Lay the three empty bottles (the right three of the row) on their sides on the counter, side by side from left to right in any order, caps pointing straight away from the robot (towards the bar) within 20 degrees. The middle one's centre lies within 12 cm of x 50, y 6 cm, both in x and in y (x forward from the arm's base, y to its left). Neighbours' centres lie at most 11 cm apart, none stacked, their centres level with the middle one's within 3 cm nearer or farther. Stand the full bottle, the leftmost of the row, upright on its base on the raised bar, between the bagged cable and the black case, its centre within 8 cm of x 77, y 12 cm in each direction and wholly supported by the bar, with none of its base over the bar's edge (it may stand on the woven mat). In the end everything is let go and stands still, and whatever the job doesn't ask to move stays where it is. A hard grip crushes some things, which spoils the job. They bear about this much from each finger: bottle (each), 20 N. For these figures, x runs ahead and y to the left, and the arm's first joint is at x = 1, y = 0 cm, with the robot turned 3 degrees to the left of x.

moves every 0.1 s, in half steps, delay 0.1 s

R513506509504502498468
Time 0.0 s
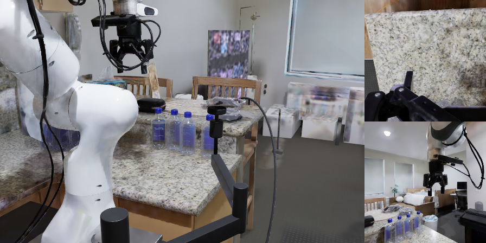C515 R457535516504600501412503547088e423472400

R528512518508506495468
R566526541521506490470
R601540560531504485481
R629554573539496483490
R639562576541486482500
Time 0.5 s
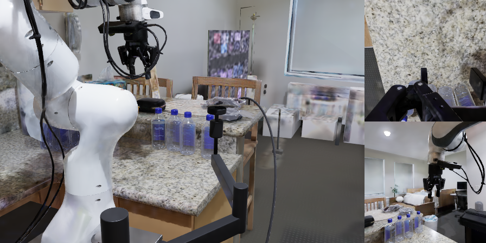C515 R467539525510598515413501549055e423471402

R641566580540486480500
R640566582542490478500
R638568585542498476500
R636570587540506475500
R632574589540510475500
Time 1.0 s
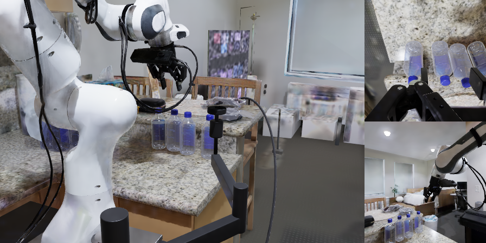C515 R492550541521588543412498547055e429466413

R630578593538510473500
R623584598536508473500
R617590600536506475500
R592578587528504480500
R569566574521502484500
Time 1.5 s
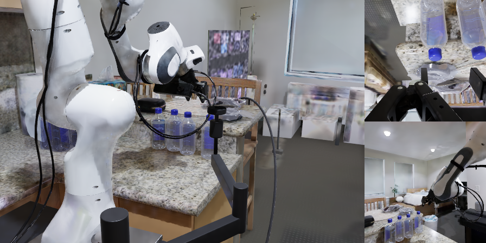C515 R512564556537570562415499552055e441461439

R547536554511500491500
R531512537507500493500
R520494524504500496500
R513486515
R511486509
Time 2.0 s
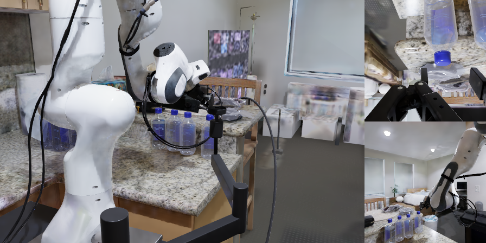C515 R517570562539566564415499552055e451462454

R510488505
R508492503
R506494501
hold
hold
